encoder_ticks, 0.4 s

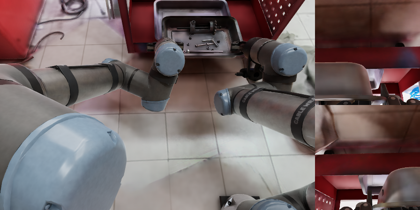R joints -76 -101 -131 13 80 -173, 613 -334 190, 78 2 -62, -2 100 0, 18. L joints -115 -113 -113 4 111 -198, 607 -31 191, 78 2 -63, -3 100 0, 18. Camera 57 -6 767, 44 0 -90, 1 -100 1
1181,896,553,2201,2962,85,18,735,764,761,2092,3307,-204,18

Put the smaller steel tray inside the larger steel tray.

1149,738,751,2176,2985,63,0,788,639,935,2068,3270,-163,0
